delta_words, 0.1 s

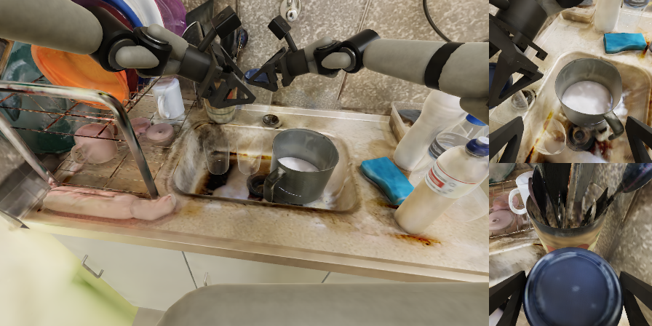R 44 292 614, -80 45 39, 43 0 90, 82. L 1 244 459, 82 51 25, 26 5 -96, 89. Base. Camera 462, 1 72 70, 100 -1 0

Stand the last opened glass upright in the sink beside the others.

R right 2 up 2 near 2 ccw 1 close 14 L right 0 tipaway 0 open 1 B500500500
